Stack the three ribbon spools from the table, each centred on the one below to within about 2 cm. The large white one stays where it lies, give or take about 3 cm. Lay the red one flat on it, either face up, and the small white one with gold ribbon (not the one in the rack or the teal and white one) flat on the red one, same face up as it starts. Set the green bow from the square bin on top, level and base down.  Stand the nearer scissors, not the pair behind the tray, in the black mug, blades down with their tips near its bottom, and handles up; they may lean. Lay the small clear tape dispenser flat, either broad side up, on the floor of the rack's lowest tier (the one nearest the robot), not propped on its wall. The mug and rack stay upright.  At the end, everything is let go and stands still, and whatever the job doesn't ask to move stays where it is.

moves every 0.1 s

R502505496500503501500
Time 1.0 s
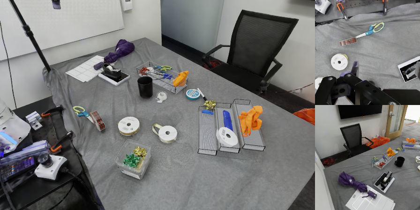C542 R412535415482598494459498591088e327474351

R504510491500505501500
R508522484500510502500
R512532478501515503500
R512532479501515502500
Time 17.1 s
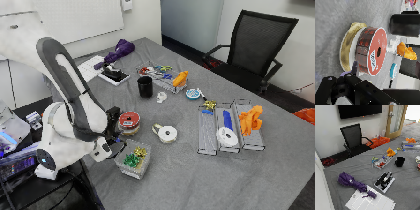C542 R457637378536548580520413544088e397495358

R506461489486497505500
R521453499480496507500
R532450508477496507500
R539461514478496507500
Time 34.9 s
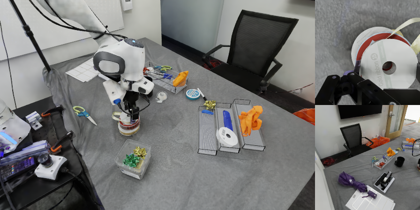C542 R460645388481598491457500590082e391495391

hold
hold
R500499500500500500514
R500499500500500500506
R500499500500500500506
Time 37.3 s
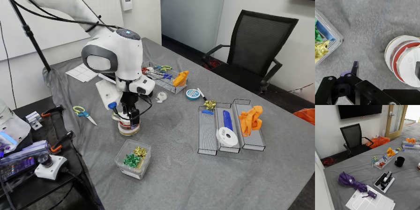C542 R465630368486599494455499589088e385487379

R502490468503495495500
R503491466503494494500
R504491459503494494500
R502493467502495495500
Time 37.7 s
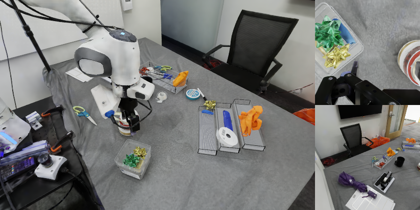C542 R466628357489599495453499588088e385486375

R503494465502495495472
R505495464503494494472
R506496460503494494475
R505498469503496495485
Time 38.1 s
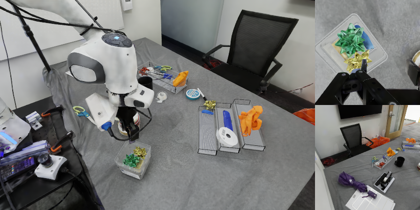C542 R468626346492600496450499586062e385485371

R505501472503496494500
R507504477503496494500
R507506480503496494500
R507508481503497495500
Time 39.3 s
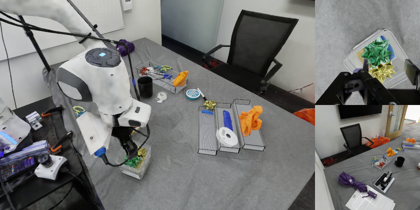C542 R469628332497600500447498585060e387486365

R508510494500498497500
R508509497500498497500
R508508497500498497500
R508507497500498497500
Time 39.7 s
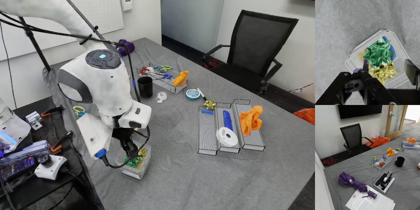C542 R469628332498600500446499584060e388486365

R507507497500498497500
R505507497
R504505498
R502503499
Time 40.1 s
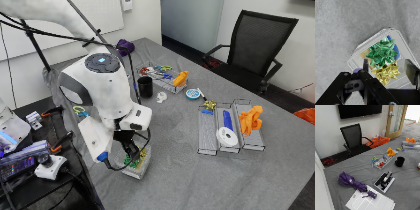C542 R470630331500600500445500583060e389487366

hold
hold
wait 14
R499503501
R499507501
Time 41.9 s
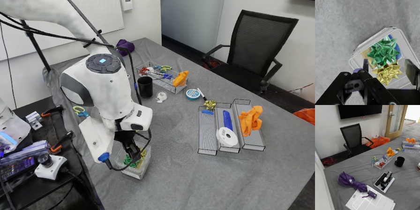C542 R471630331500600500445500583060e390488366

R499513501
R499519500
R500521499
R501523498
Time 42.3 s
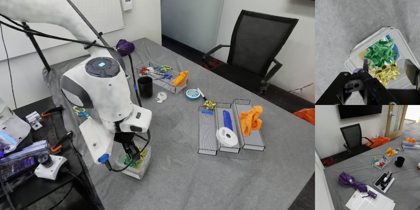C542 R470633332501600502445499584060e390488365

R502519497
R502515497
R503511496
R504508496
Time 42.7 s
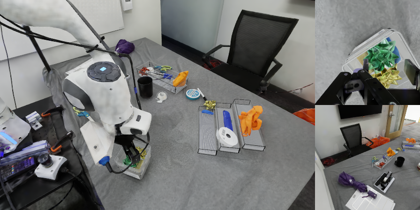C542 R470635332500600501445499584060e392490365

R504510496
R504513497
R504516497
R504517497
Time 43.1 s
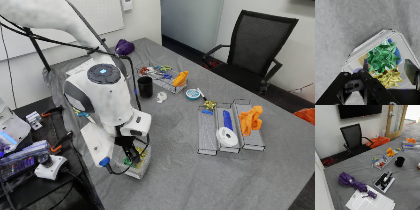C542 R470637332501600501445499584060e393490365

R504517497
R504514497
R504514498
R503514498
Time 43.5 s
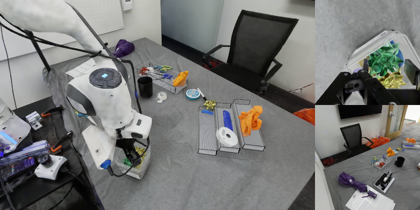C542 R470639332501600501445500584060e395492365

R503512498
R503510498
R503508498
R503507498
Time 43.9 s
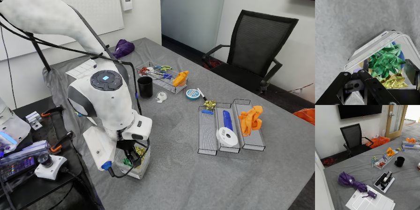C542 R470641332501600501445500584060e396493365

R503506498
R503504498
R502502499500500500460
R501500499500500500460
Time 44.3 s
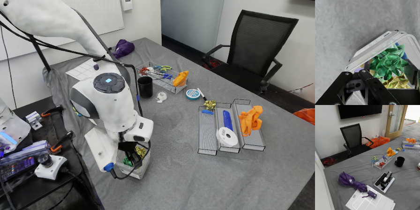C542 R471642331500600500445500583052e397494366

R501499500500500500460
R500499500500500500460
R499499500500500500460
R499499500500500500460
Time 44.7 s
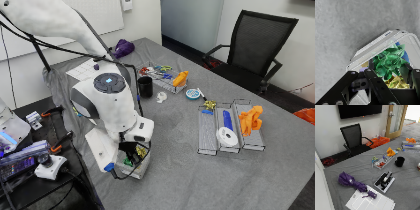C542 R471642331500600500445500583045e397494366

R499499500500500501460
hold
hold
hold
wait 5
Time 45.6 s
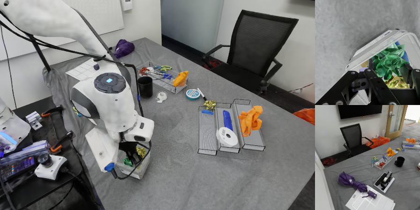C542 R471642331500600501445499583045e397494366

hold
hold
hold
hold
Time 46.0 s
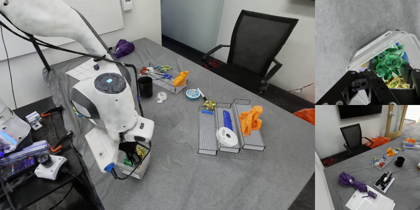C542 R471642331500600500444499583045e397494366

hold
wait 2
R500496501
R500492501
R500481501
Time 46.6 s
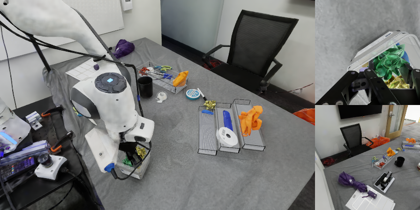C542 R471642330499600500445500583045e397494366

R499471502
R498462507501499499490
R497457512501498499490
R493459526502493499490
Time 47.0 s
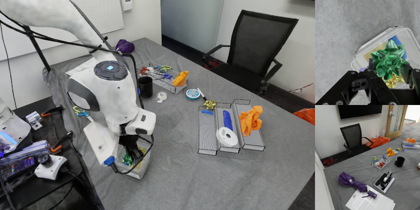C542 R472633331499600499443500582045e392490366

R489464537502489499490
R486474538502489499490
R484481543501488499490
R483486545501486499490
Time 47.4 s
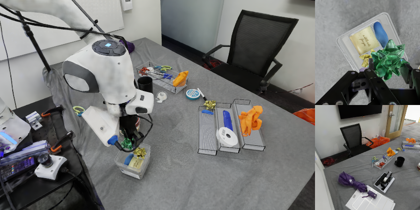C542 R471626341499600499434500575045e385485367

R483488549501485499490
R487490538501489499490
R488492540502488498490
R488493541502487498490
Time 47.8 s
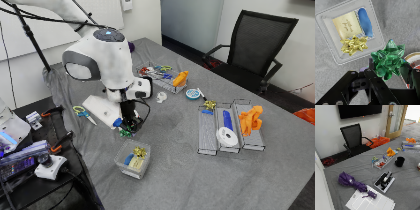C542 R468624353498600499425499566045e381483369

R487494547502484498490
R489495537501487498490
R490497539501486498490
R490499540501485497490
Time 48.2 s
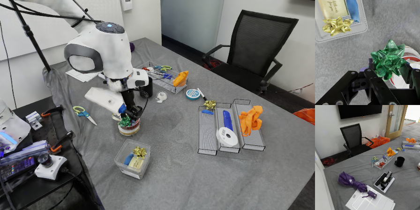C542 R466624364497600499417498556045e379482371

R490500546502483497490
R491500536502486497490
R491504536502485497490
R492507536502484497490
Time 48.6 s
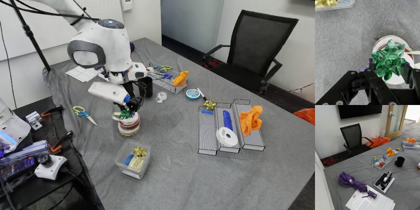C542 R464625376498600499411498545045e378481373

R492510538502483497490
R493509531501486497490
R495514525501488498490
R497517519501489498490
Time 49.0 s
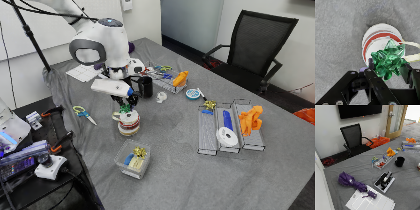C542 R461627385498600500406498534045e378482375

R499519515501490498490
R500519514501492498490
R501515511501494498490
R502514508501496498490
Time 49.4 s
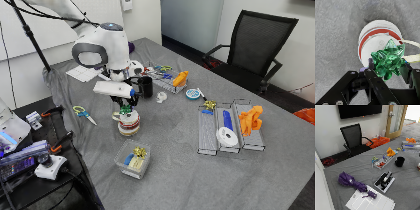C542 R460631388498600499404498528045e380483377

R503513506502497497490
R504513505502497497490
R503514505502497498490
R502511505502498498490
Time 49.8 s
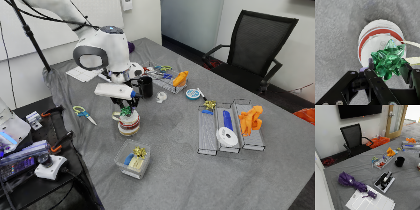C542 R460634388498600498404499527045e382485378

R503511505502498498490
R504511505503499498490
R504509505503499498490
R504507505503499498490
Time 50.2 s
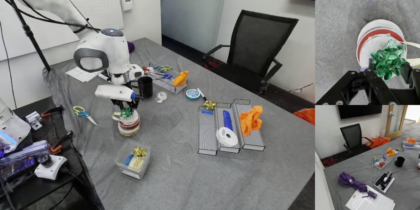C542 R460636388498600498404499527045e383485379

R504505504503498498490
R505504504503498498490
R505503504503499498490
R504503503
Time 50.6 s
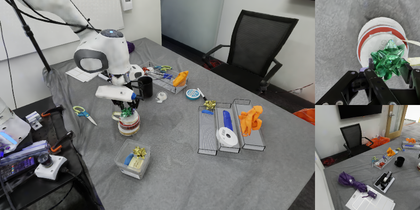C542 R461636389499600500403499526045e383486379

R502503501
R501502501
hold
hold
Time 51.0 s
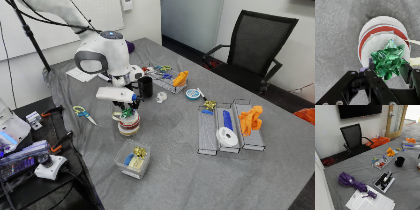C542 R461637389500600501403500526045e384486379

hold
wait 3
R500499500500500500529
R500499500500500500529
R500499500500500500529
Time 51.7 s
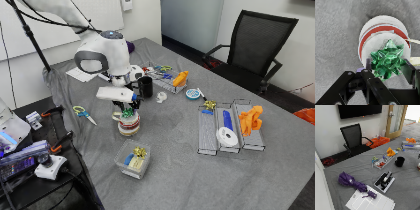C542 R461637389500600501403500526057e384486379

R499499500500500500521
R499500500500500500512
R499500500
R499500500
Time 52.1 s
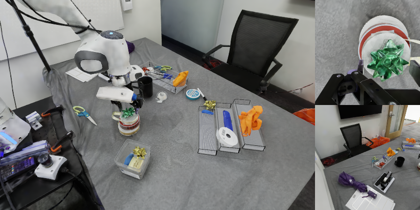C542 R461637390500600501403500526074e384486379

R499500499
R499500500
R499500500
R499500500
R499500500
R499500500
R499495500
R499491499
R499482502499499500500
R498472505498497500500
R494464516494493499500
R489460526490490498500
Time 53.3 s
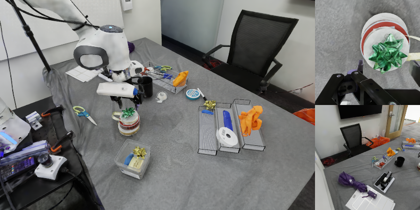C542 R462632392501600498402502521074e381484379

R482464536487487497500
R475470540486486497500
R475478531488489498500
R471485525487489497500
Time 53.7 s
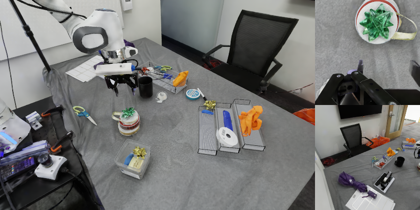C542 R458625404505599489400506506074e374481380

R468489520486488497500
R471492515487490497500
R466495515487489496500
R463498514487488496500
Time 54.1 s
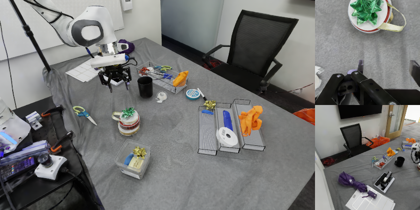C542 R448624413511597477401508490074e369480383

R466499510488489496500
R463502508488489496470
R461504506487488495470
R465504503488489495473
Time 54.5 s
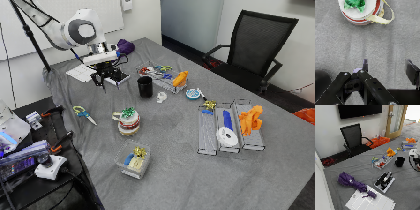C542 R437627417517593468404509475055e366480385

R463506501488488494484
R462509498487487494494
R467508496488489494500
R467511493488488494500
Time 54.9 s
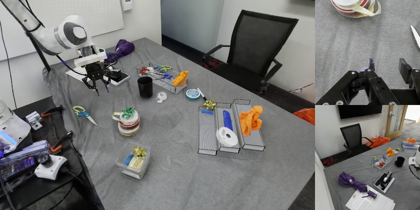C542 R425631418524589461408508461044e364480388

R468514490487487493500
R473514489488488493500
R473517485487488493500
R474518482487487493500
